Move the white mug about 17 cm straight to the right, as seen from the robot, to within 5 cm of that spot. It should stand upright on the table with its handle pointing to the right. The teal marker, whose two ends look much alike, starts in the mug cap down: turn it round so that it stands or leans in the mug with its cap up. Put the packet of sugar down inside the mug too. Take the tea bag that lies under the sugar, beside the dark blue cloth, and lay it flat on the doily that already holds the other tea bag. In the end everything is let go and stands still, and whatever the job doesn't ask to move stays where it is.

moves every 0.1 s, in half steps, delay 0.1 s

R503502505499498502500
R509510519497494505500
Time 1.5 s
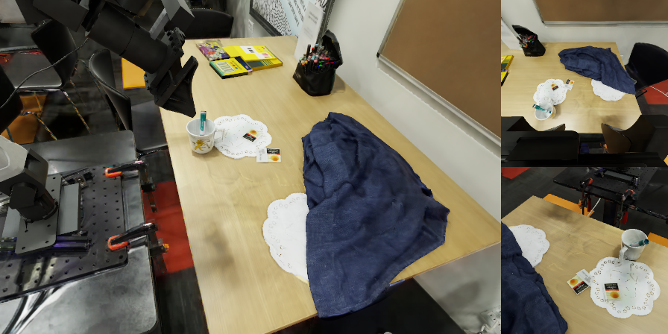C546 R477581366571565528535502406074

R520522541493486511500
R530542566489478520500
R533568587484470529500
R529590603481462534500
R517608614478458538500
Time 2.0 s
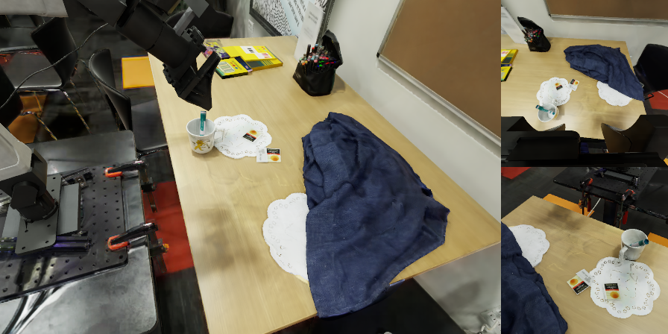C546 R484585377564570532544501410074

R507620622477454539500
R494632625477452541500
R483638620475454539500
R471642608476456537500
R461636593476460535500
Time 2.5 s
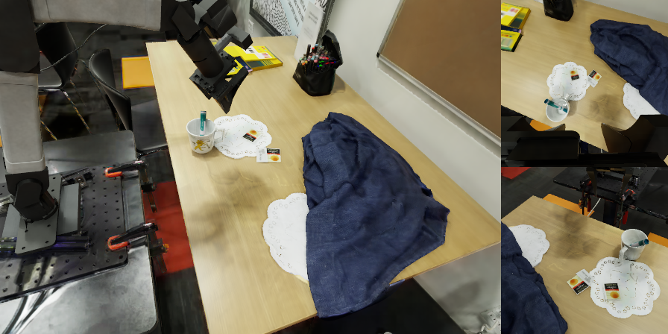C546 R489607404538585536567502426074

R458622574479464532500
R459600551483472526500
R466572528488480522500
R473544507492488514500
R480526497493492511500
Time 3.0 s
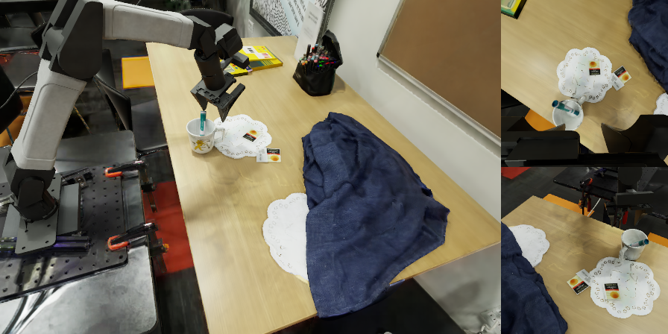C546 R484625418519592533579505439074

R485520494494494509500
R485520494494496509500
R485520494495496509500
R485522494495496509500
R487522494495496509500
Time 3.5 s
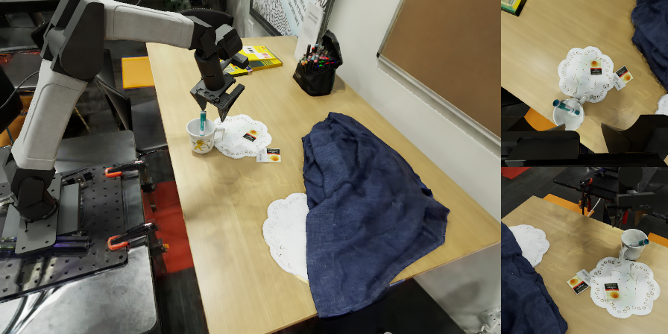C546 R483626418518593533580506441074

R489520495496498507500
R492514498497500505500
R496504499
hold
R501496502
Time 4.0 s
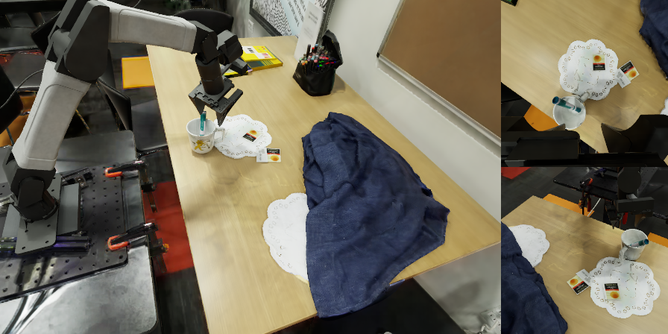C546 R482629417514594531581507441074

R501496502
R501496502
R501496502
R501496502
R501496502
R501498502
R501498502
R503526505501496498460
R502550507501494498460
R502556507501494498473
R499568502499494502495
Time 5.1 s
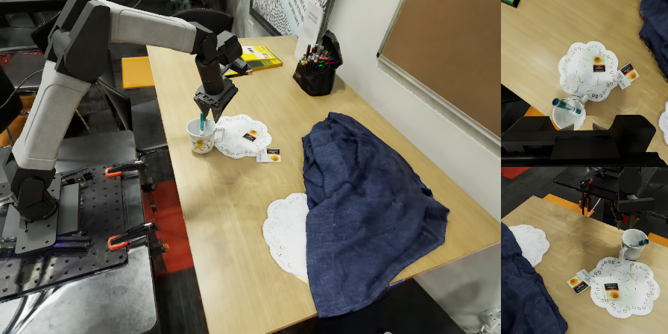C546 R482630418515594532581507442031

R499568502498496501509
R502562501
R502552501
R502546501
R501540498
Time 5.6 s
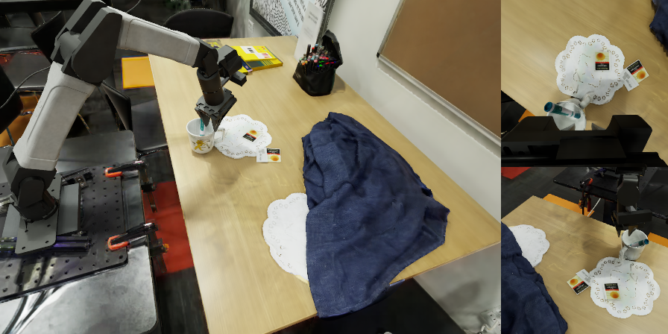C546 R482639419514594532582508443034

R499540498
R497542495
R497544495
R497542495
R497536495
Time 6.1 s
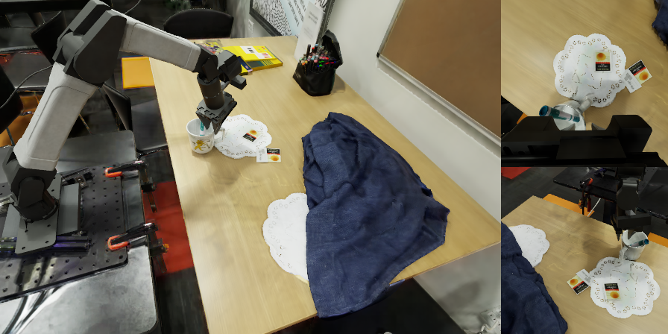C546 R482642419514593532582507443034

R497530495
R495524495
R496524493
R494524492
R496520493
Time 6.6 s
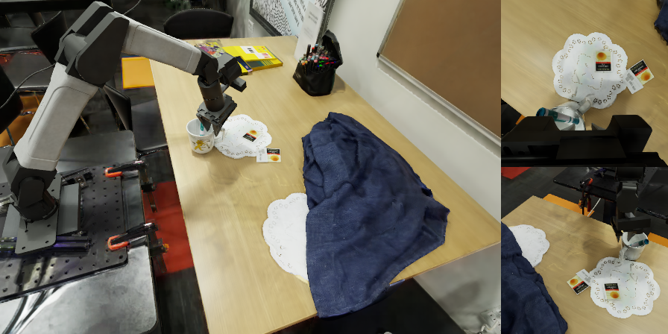C546 R482644419514593532582507443034

R497514495
R501506498
hold
hold
hold
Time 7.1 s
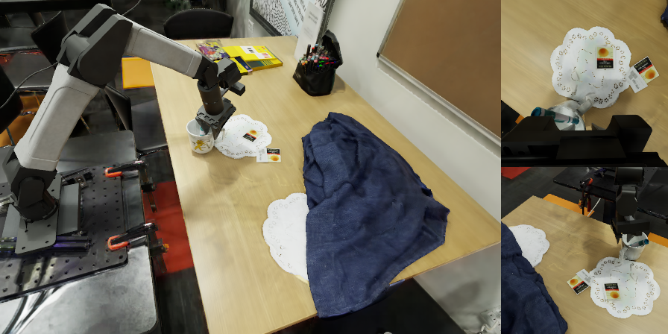C546 R482646419513594532582507444034

hold
hold
R501498498500498500466
R500498500500498500466
R501498498500500500481
hold
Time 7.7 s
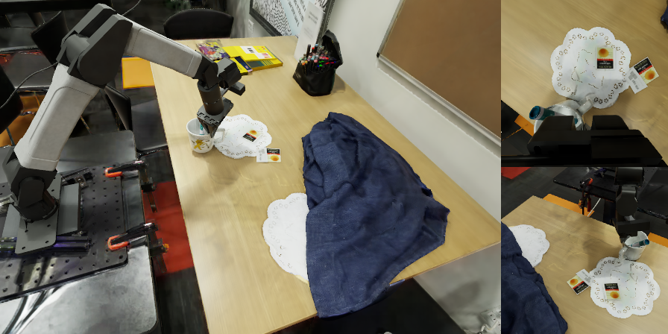C546 R482646419513594532583507444004

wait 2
R501466490502508501496
R503432480502514501496
R506434456502530501496
R509436434502544501496
R519440422503556497496
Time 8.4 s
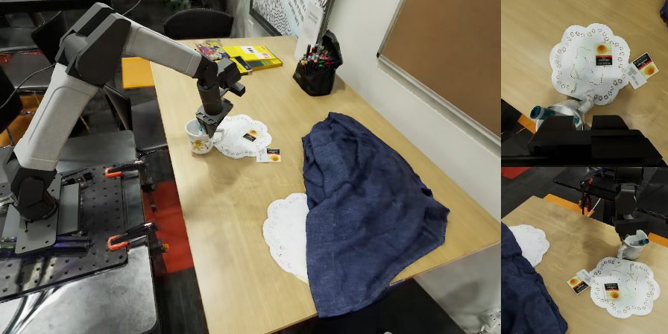C546 R481645416513595529579508440004

R526446424504560493496
R532446436507562489496
R533446447510562486496
R536446450510562484496
R538448450513562483496
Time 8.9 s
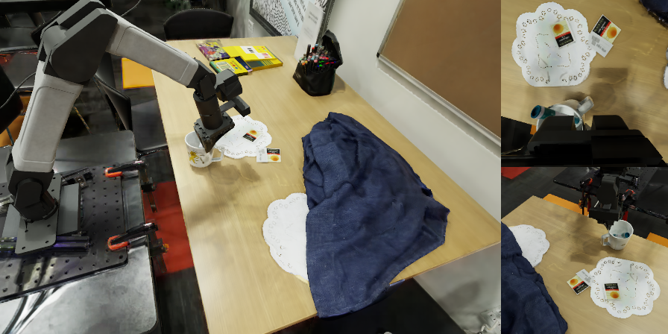C546 R480645398518597518554506416004

R540448451511564482496
R540448453511564482496
R539450454511562482496
R537450454511562482496
R535452453509562482496
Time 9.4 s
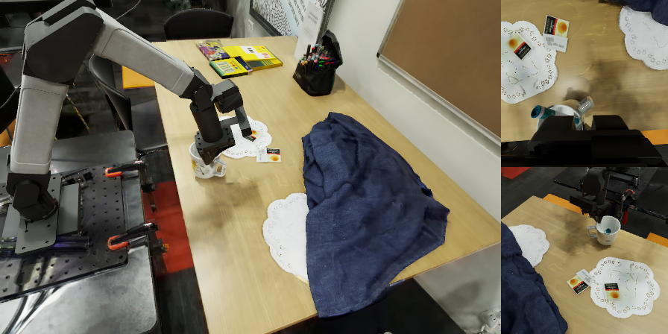C546 R482645385525597509520504402004

R535452453509564482496
R532452465509564482496
R529454475509564482496
R520460493507562481496
R514468504507562481496
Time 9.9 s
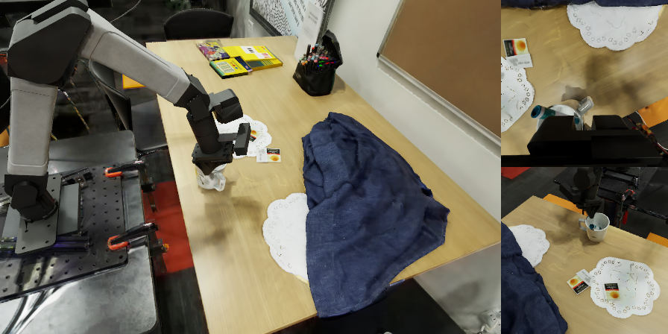C546 R483644375527596498484502401004

R514478508507548483496
R519484507507532483496
R521488508504520485496
R521492506504512485496
R523494508504510486496
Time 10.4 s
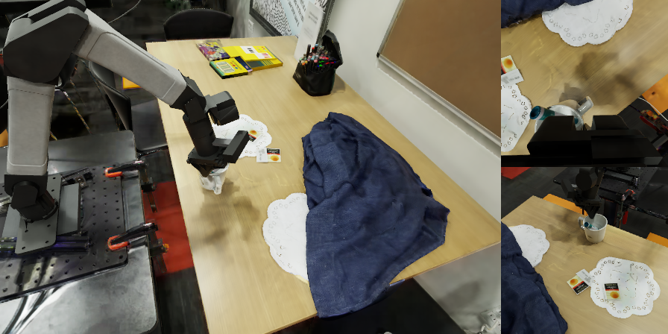C546 R482646375529596493463504407004

R521498508504508486496
R519502507503506488496
R517502507503506490496
R515502504500504492496
R514500504500504492496
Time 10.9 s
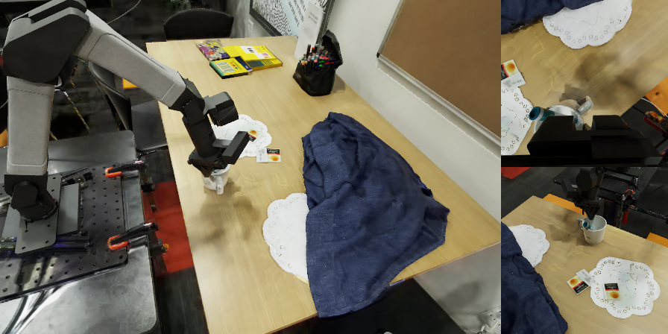C546 R483646375531595493461506408004

R512500503500504494496
R512500503500504494496
R512500503502504494496
R510500503502504494496
R510500503
R506500500
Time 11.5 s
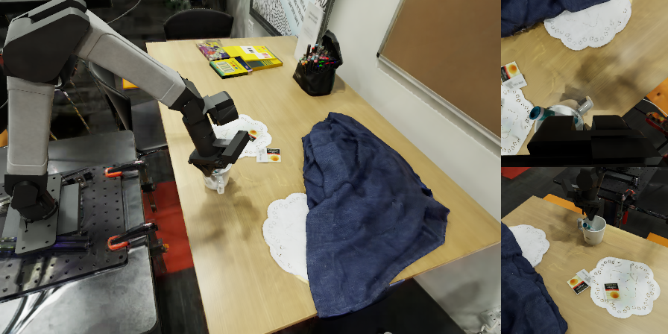C546 R484646376533594493461507408004

R504500499
hold
hold
R501500498500500500530
R501500498500500500530
R500500500500500500524
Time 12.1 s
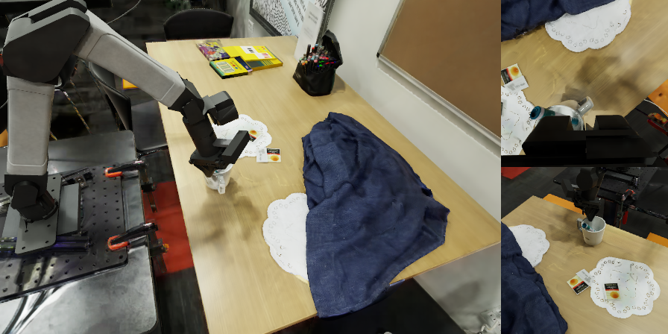C546 R485646376535594493460508409020

R496500499
R492500498
R493500496
R492500498
R492500498
R492456498498496499500
R494412500497494495500
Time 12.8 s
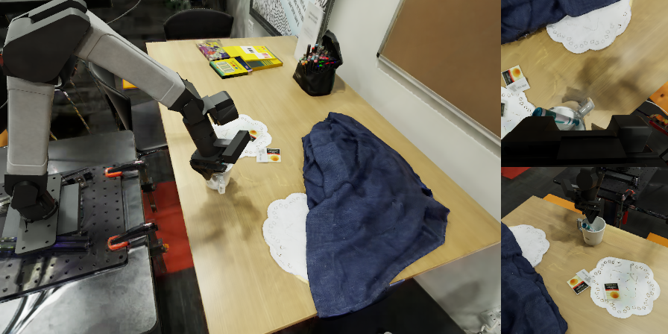C546 R485646376535593493460508409033

R502392507494484482500
R518380517495476464500
R525396523493468455500
R520422520491466454500
R521448514489466456500
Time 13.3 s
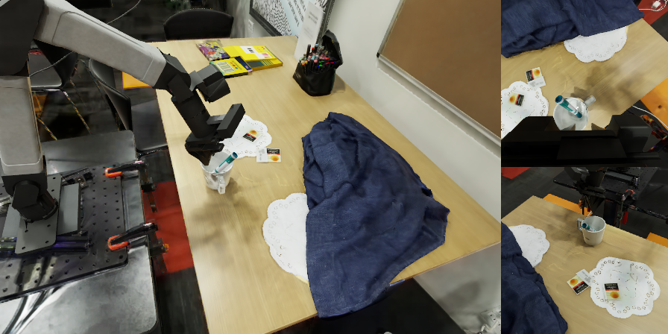C546 R484632378547588495471510405033

R523456514488466453500
R534456521491466450500
R540452529492466446500
R545458535495466443500
R544464537496468445500
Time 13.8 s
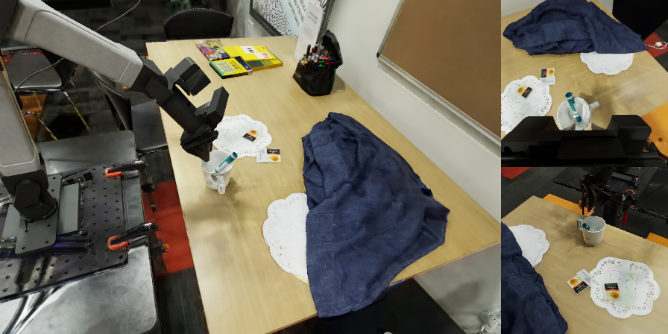C546 R484630379564577499493505400033

R541466532498474454500
R542462530500480461500
R540462529503484464500
R533472525502486469500
R523484523501486473500
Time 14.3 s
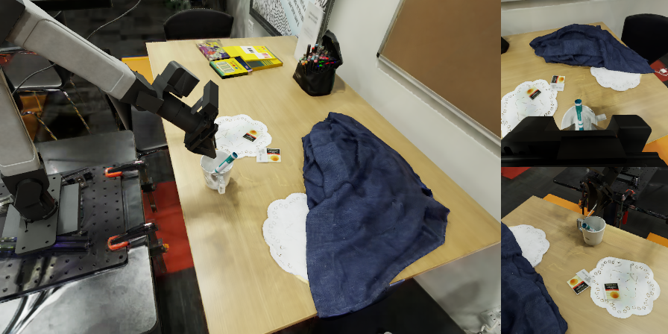C546 R488630383577563507508502400033

R521490522500486475500
R518492519499490479500
R515490514500492485500
R513486512501496490500
R510484509501496490500
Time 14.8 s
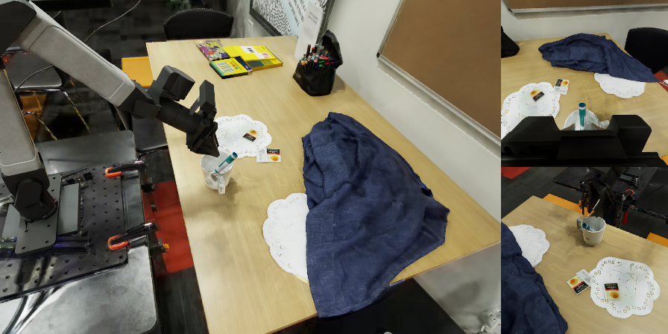C546 R490631385582556512513501401033

R508488508500498492500
R506490508500498494500
R505492505
R503496503
hold
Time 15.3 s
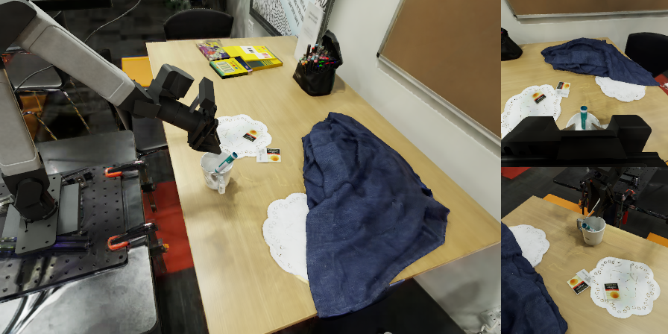C546 R491629386583554513515501401033

hold
hold
hold
R514516502502502501500
R526528503502506501500
R534532505502508501500
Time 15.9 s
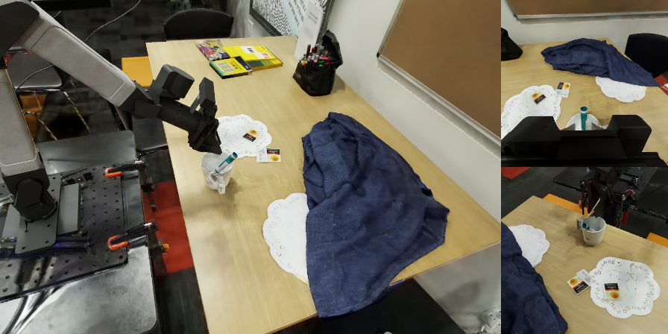C546 R491631386583554512515500401033

R531516506503506497500
R538496506506506493500
R540488506508506492500
R540490504506506493500
R532496502505506495500
